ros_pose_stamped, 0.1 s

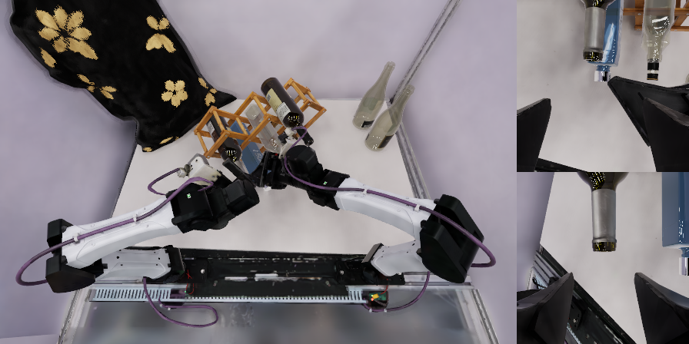R 250 44 183, 50 74 -45, 30 -64 -71, 60. L 198 99 228, 81 2 -59, 42 -72 55, 84. Camera -111 13 854, 49 3 -87, 1 -100 -3
right_pose: {position: {x: 0.2496, y: 0.0435, z: 0.1828}, orientation: {x: -0.851, y: -0.025, z: -0.307, w: 0.424}}
right_gripper: {position: 0.0601}
left_pose: {position: {x: 0.1984, y: 0.0994, z: 0.2282}, orientation: {x: 0.825, y: 0.337, z: 0.424, w: 0.162}}
left_gripper: {position: 0.0844}

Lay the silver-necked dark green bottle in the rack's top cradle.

right_pose: {position: {x: 0.2565, y: 0.0528, z: 0.1802}, orientation: {x: -0.849, y: -0.026, z: -0.310, w: 0.427}}
right_gripper: {position: 0.0599}
left_pose: {position: {x: 0.1984, y: 0.0996, z: 0.2282}, orientation: {x: 0.825, y: 0.337, z: 0.425, w: 0.162}}
left_gripper: {position: 0.0850}
